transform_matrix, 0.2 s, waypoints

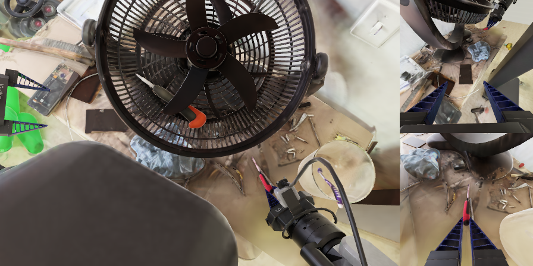R 261 -211 40, 33 60 -73, 88 -48 0, 17. L 162 380 156, 42 -73 -53, -87 -50 0, 89. Camera 150 -57 868, 19 10 -98, 48 -88 0
right matrix: 0.351 0.876 0.332 0.261 0.637 -0.483 0.601 -0.211 0.687 0.001 -0.727 0.040; gripper: 0.017
left matrix: 0.261 -0.867 0.425 0.162 -0.461 -0.499 -0.734 0.380 0.848 -0.004 -0.529 0.156; gripper: 0.089

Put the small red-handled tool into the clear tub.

right matrix: 0.396 0.858 0.325 0.259 0.658 -0.513 0.551 -0.213 0.640 -0.004 -0.768 0.068; gripper: 0.000
left matrix: 0.261 -0.867 0.425 0.162 -0.460 -0.499 -0.735 0.380 0.849 -0.004 -0.529 0.156; gripper: 0.090
